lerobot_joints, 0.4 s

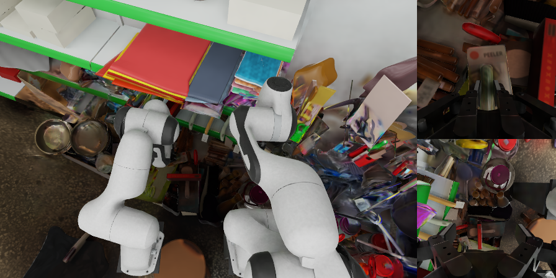R joints -1 -40 0 -153 0 112 44, 329 -234 642, -2 1 -100, -100 0 2, 85. L joints -14 59 7 -115 -98 151 118, 467 159 133, 9 -41 -91, -98 -22 0, 17. Camera -116 -45 1492, 46 0 -89, 2 -100 1
{"right_j1.pos": -0.9, "right_j2.pos": -40.1, "right_j3.pos": -0.3, "right_j4.pos": -153.2, "right_j5.pos": 0.4, "right_j6.pos": 111.9, "right_j7.pos": 43.9, "right_grip.pos": 100, "left_j1.pos": -14.2, "left_j2.pos": 59.0, "left_j3.pos": 7.3, "left_j4.pos": -114.9, "left_j5.pos": -98.2, "left_j6.pos": 150.6, "left_j7.pos": 118.2, "left_grip.pos": 20}

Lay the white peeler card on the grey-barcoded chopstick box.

{"right_j1.pos": -0.9, "right_j2.pos": -40.1, "right_j3.pos": -0.3, "right_j4.pos": -153.2, "right_j5.pos": 0.4, "right_j6.pos": 111.9, "right_j7.pos": 43.9, "right_grip.pos": 100, "left_j1.pos": -15.9, "left_j2.pos": 58.5, "left_j3.pos": 8.3, "left_j4.pos": -115.3, "left_j5.pos": -91.1, "left_j6.pos": 149.0, "left_j7.pos": 118.8, "left_grip.pos": 1}
